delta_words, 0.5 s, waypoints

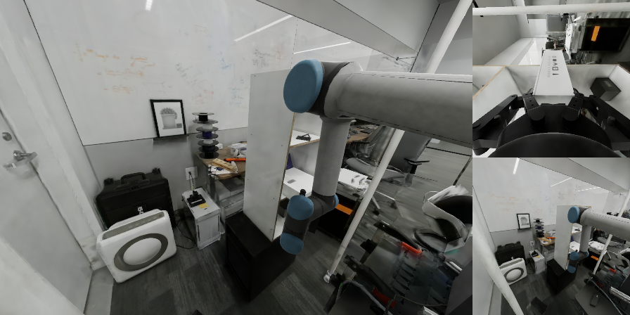R 339 477 606, 48 0 88, 0 100 0, 66. Camera 216, 1 40 92, 100 -2 0

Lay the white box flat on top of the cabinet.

R right 7 down 1 near 11 tipaway 0 close 40
